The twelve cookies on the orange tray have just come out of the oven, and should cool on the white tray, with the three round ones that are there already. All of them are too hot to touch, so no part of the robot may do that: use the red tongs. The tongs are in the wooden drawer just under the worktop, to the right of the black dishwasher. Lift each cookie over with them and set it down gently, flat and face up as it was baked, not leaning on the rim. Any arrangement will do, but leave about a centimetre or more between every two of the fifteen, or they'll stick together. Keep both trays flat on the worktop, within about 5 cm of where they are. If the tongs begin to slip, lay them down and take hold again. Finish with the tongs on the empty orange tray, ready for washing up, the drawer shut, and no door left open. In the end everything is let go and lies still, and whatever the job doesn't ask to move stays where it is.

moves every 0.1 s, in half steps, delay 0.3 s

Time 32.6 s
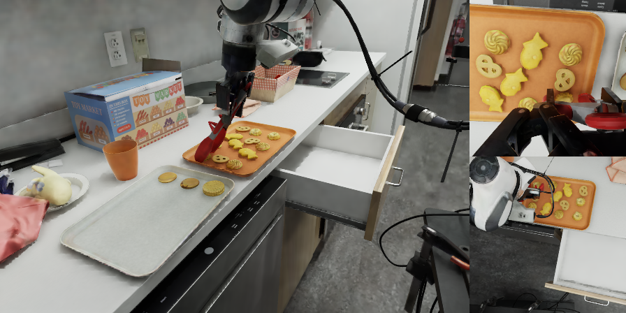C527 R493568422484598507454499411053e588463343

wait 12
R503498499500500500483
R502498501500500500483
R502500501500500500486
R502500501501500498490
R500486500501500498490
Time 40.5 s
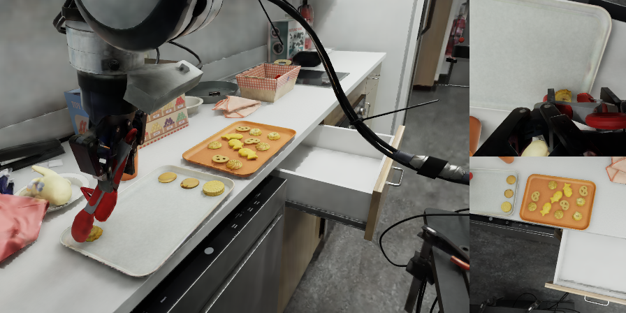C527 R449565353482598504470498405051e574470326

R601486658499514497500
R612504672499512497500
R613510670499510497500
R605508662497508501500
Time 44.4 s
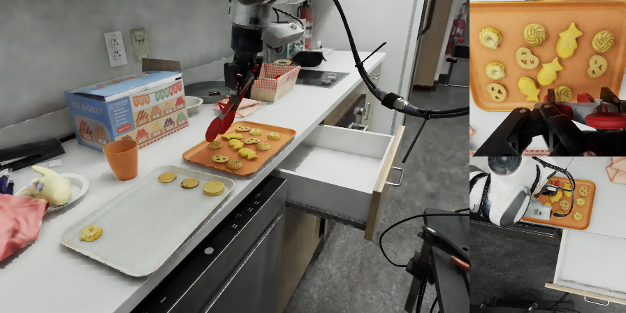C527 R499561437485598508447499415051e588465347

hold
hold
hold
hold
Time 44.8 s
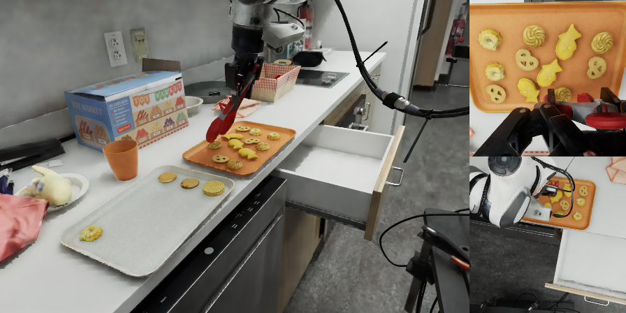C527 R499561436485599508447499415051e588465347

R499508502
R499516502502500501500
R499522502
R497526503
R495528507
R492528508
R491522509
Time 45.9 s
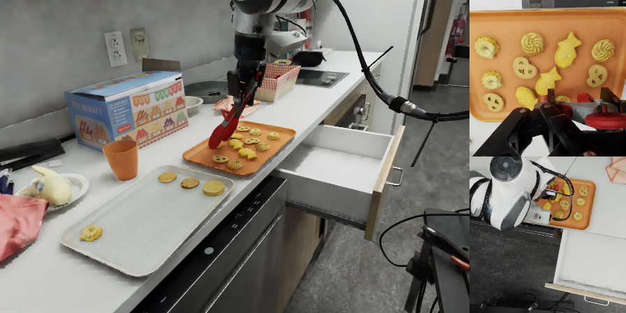C527 R501566435486599508447499415051e588465346

R493508510
R495504507
R496500505
R496496505
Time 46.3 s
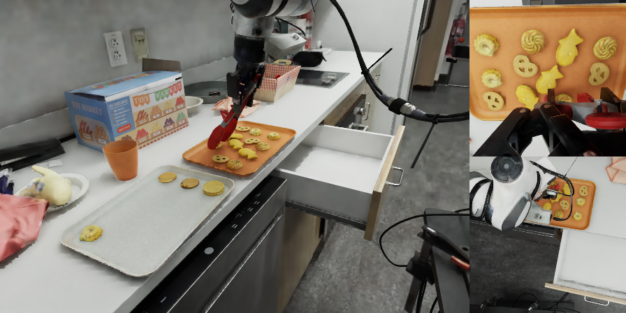C527 R500567436485598508446499416051e587465347

R497496503
R497496503
hold
hold
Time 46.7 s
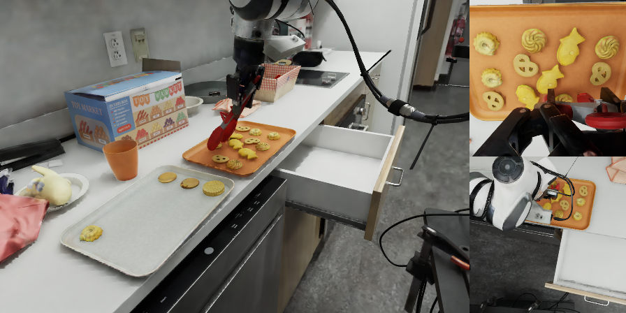C527 R500567436484598509447499415051e587465347

hold
hold
hold
hold
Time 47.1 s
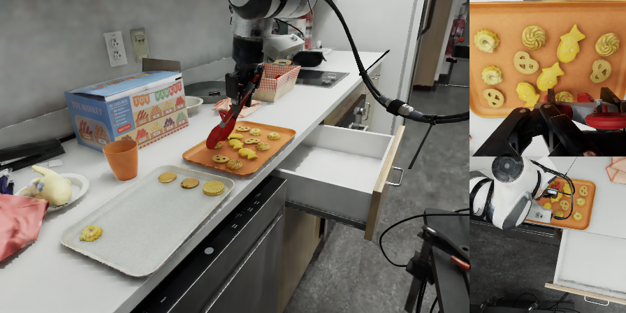C527 R499567437484598509447499415051e587466347

hold
hold
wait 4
R503500499500500500484
R503500499500500500484
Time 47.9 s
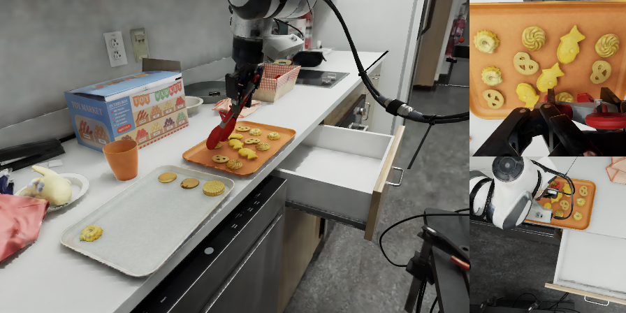C527 R499567437485598509447499415051e586466347

R503500499500500500487
R500500500500500500490
R501486498500500500490
R501472498500500500490
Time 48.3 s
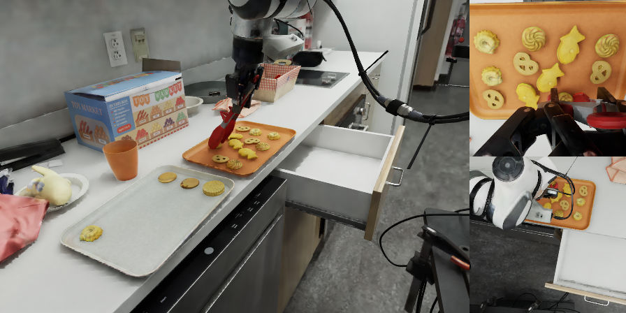C527 R499567437485598509447499415045e586466347

R497446492
R494424484
R468430438502498501490
R446444395503496499490
R426468356
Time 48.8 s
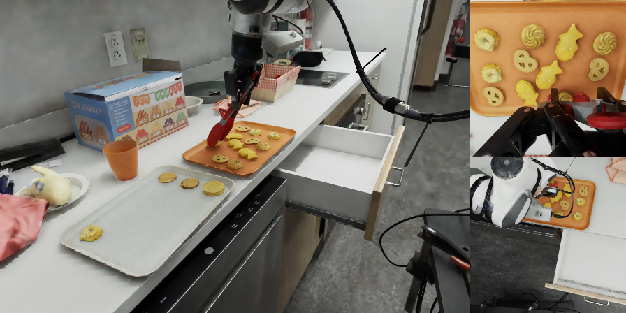C527 R498564436484598508447499415045e587465347

R417488336503496497490
R419500331
R425502338503498497490
R427500343505498498490
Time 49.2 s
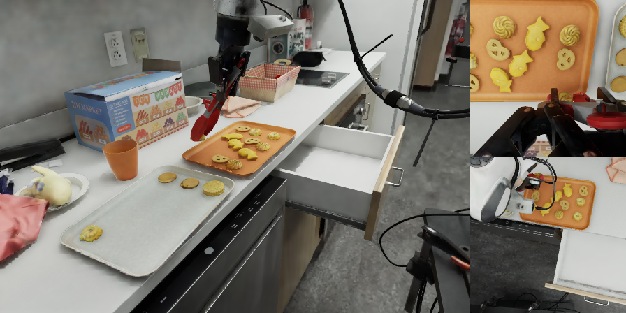C527 R488556423482598507450497414045e588463342

R427496348507498499490
R424494350507500499490
R419494351507500499490
R417498361506500501490
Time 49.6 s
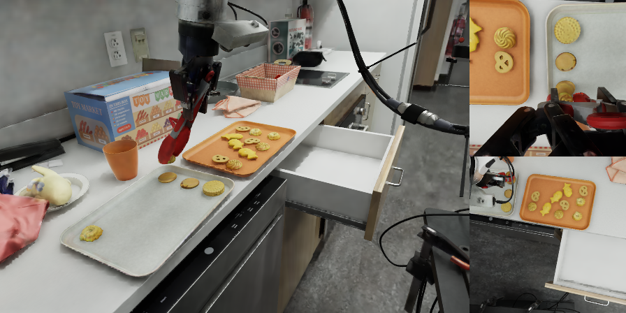C527 R474556396483598505453496412045e586463335

R416508369507498499490
R437532411508500497490
R455552449508500497490
R475556487508502497490
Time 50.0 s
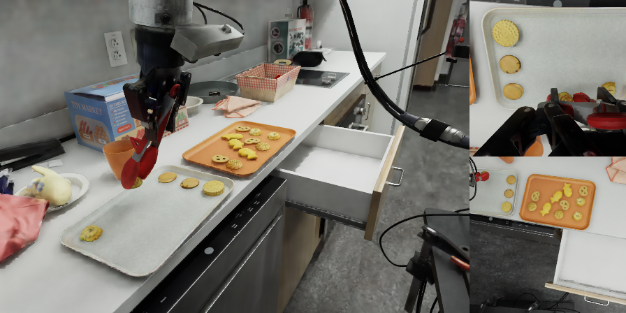C527 R462555371483598504455496411045e583463330

R485550509509504500490
R487538514508504501490
R488530512507504503490
R489518510507504503490
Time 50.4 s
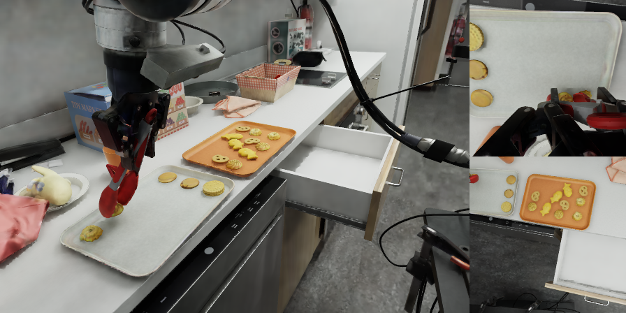C527 R456562361485599504457497410045e578466327

R491510509507504503490
R492506508507504503490
R492504508507504503490
R492504508507504503490
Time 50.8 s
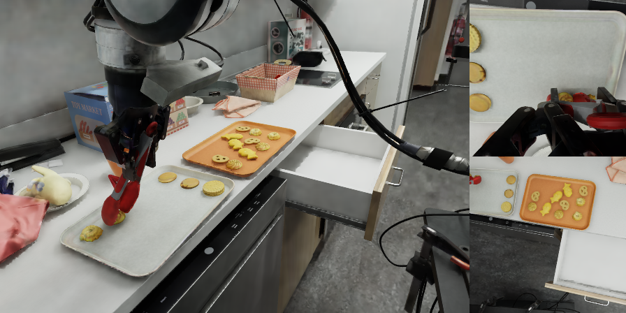C527 R456566361485599504457497410045e576468327

R492504508507504503490
R495504507505502502490
R497504501
hold
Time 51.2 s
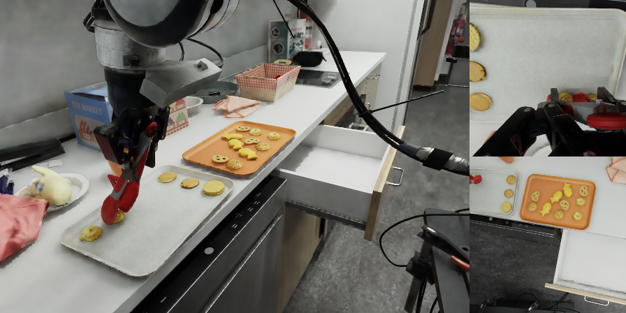C527 R455566362485599505456498410045e576468327

R502500496
R502500496
R503500497
R504500500
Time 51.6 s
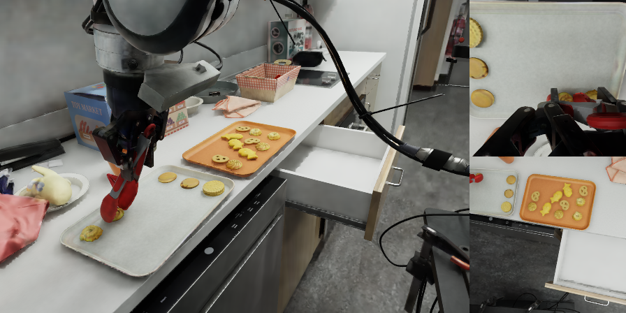C527 R454567363484598507455499410045e575468327

R504498500
R504498500
R504498500
R504498500
R504498500
R504498500
R504498500
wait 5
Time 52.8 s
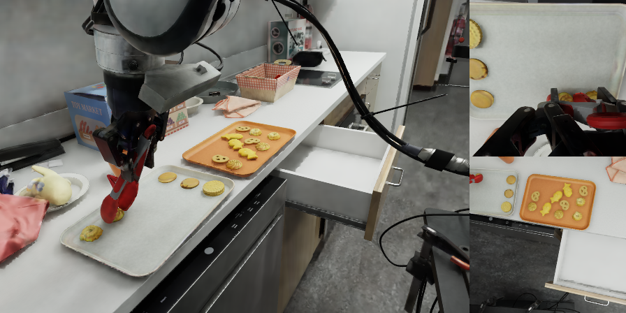C527 R454567362484598507455499410045e576468327

hold
R498498499500500500514
R498498499500500500505
R498484499500500500505
R498470499
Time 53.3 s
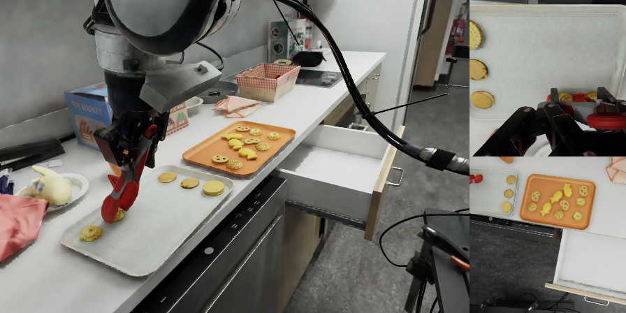C527 R455567362484598507455499410045e576468327

R507446510
R515426520
R550436564501502498500
R583454604499504497500
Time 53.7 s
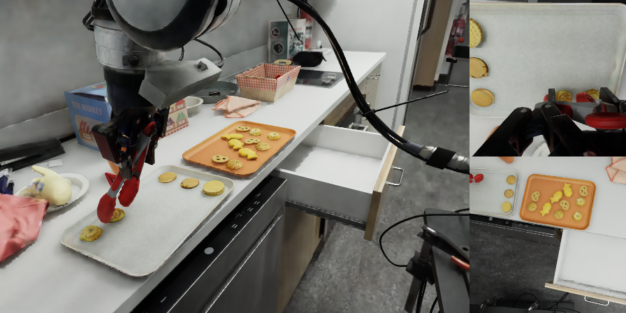C527 R454565362483598507455499410050e577467327

R612480637
R631498650498502495500
R632506646497502497500
R627506637
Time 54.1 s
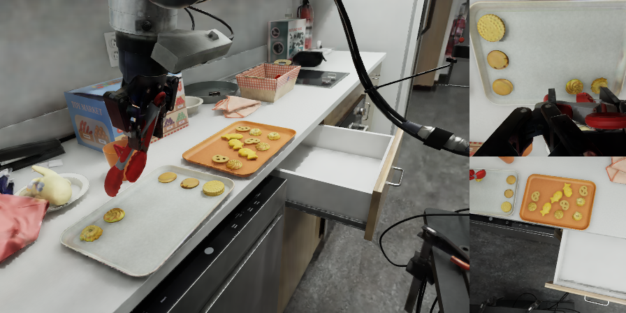C527 R460556372482598509454499411050e582463329

R619504631497502503500
R614502629496502505500
R611502630495502507500
R610500632495500507500
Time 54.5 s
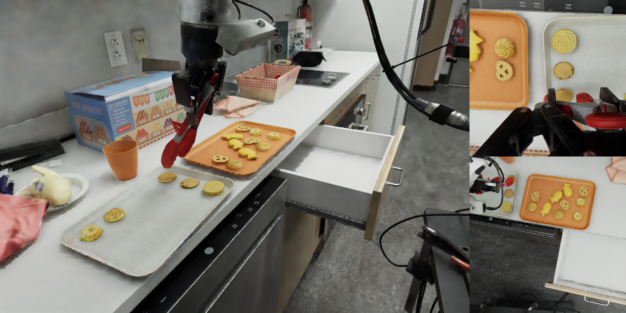C527 R481556397486598510451502413050e590459334

R609500635498500505500
R605500638498502505500
R602500639498502505500
R600502640498502505500
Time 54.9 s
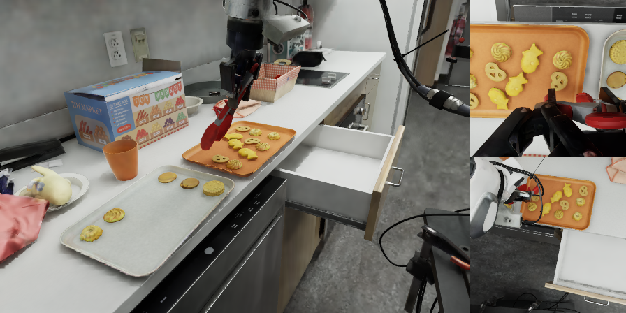C527 R500557419486599509449501414050e596458338

R592506637
R584510636
R551522603498500504500
R524532574
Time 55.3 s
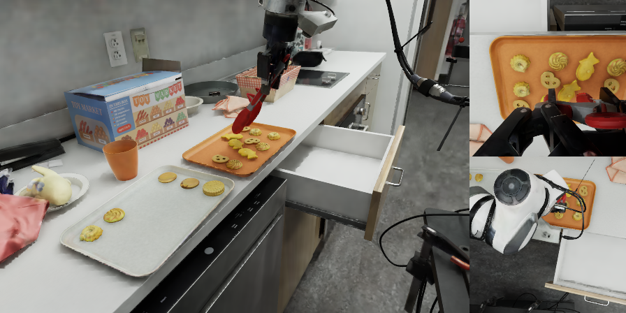C527 R520556440485598510447500415050e600458343

R495528541
R478518525
R473508521
R474500519
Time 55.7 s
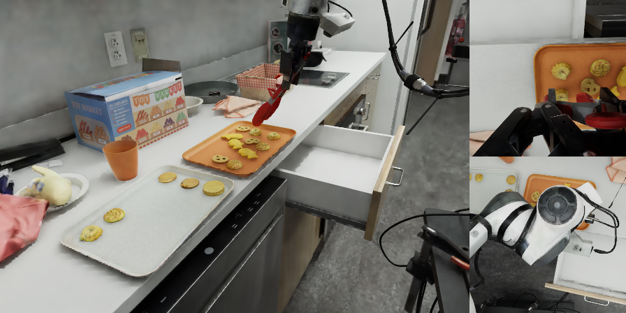C527 R532559454484598510446500416050e600459348

R480500515
R489500510
R496500505
hold
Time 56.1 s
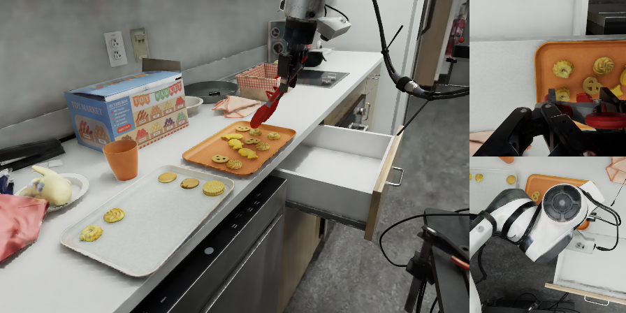C527 R530561456483598510447499415050e597461350

R505498498
R507498499
R507498499
R505498498
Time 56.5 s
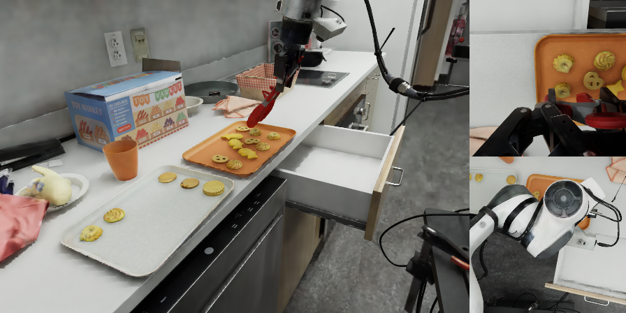C527 R528561457483598510447499415050e596462351

R503500497
R502498496
R500498496
hold
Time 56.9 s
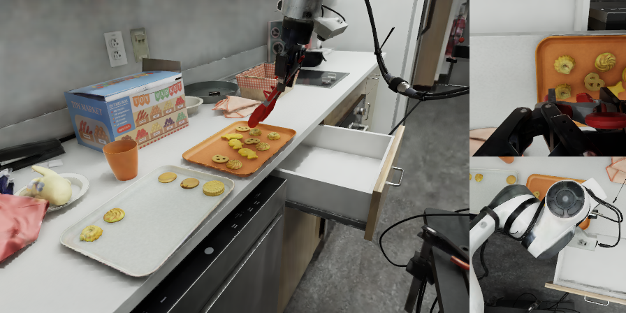C527 R529561457483598509447499415050e596462351

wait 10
R501502498
R502512496
R503522497499500497500
R503528497
R499532502
R498532505
R495532511
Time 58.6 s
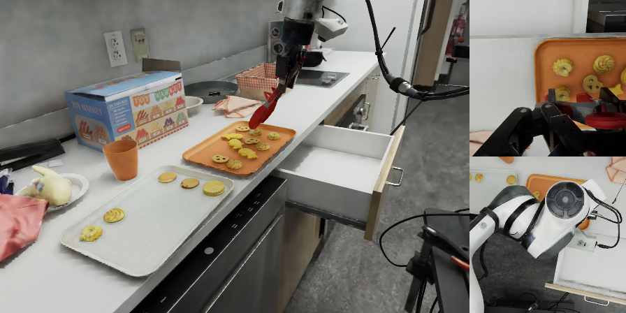C527 R530562456484598508447498415050e596462351

R494526515
R492520518
R494516519
R494512519
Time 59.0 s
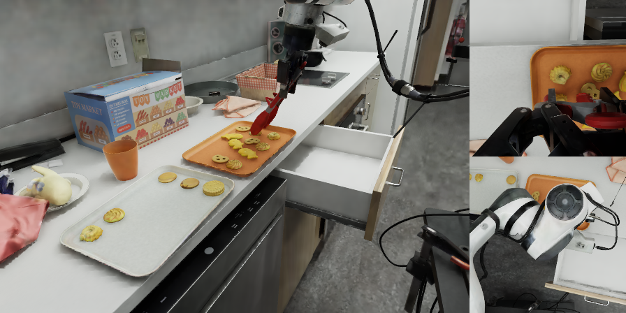C527 R530565454485599506447497415050e596462351

R494512519
R494512519
R495512517
R497508512
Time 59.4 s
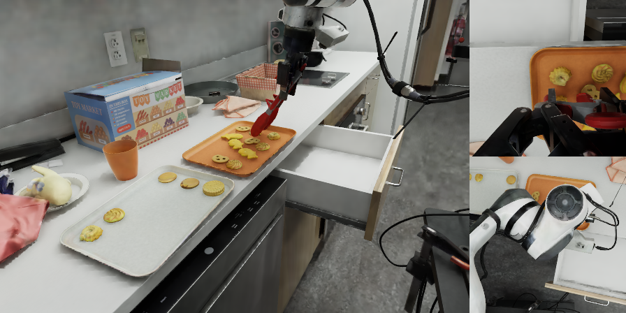C527 R530566454485599507447498415050e596462351

R497504507
R498498505
R498496505
R498496504
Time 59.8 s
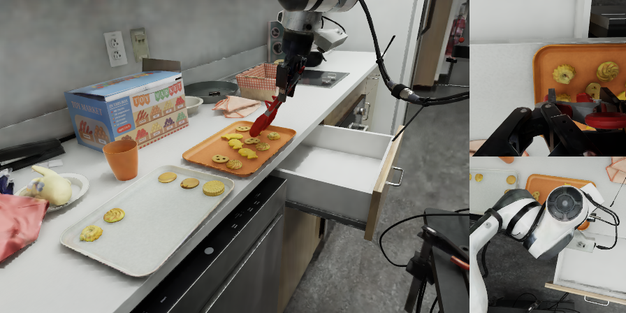C527 R530567456484598509447499415050e595463352

R498496504
hold
hold
hold
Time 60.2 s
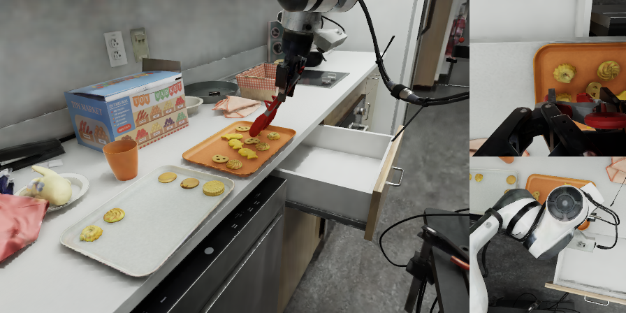C527 R530567456484598509447499415050e595463352

hold
hold
hold
hold
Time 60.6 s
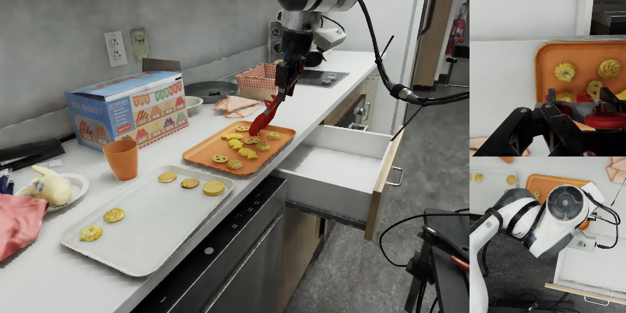C527 R530567457484598509447499415050e594463352

R501500498498500499484
R501500498498500499484
R502500496498500499488
R501500498500500500490
R501486498500500500490
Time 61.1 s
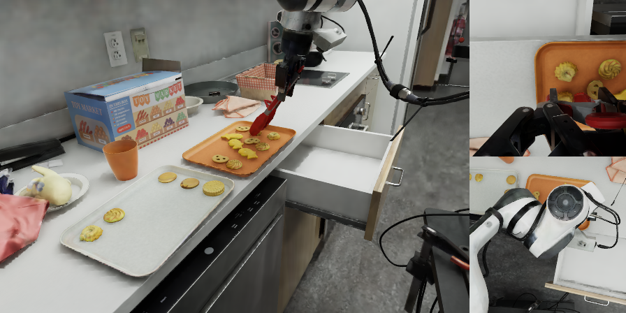C527 R529567457484598509447499415046e594463352

R501472498500500500490
R494444489
R487422479
R456430437500498500490
R428444396
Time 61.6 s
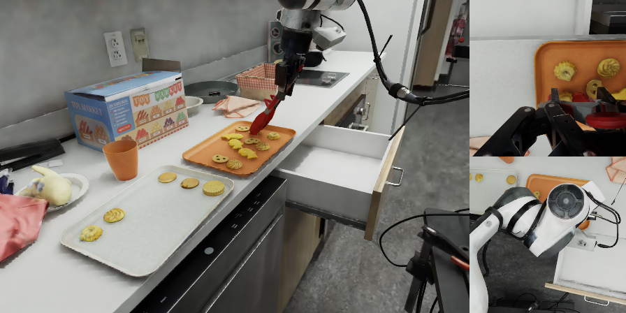C527 R529566457484598509447499415044e595463352

R402468360502498496490
R393486341502498496490
R395496336502498496490
R402498341503498497490
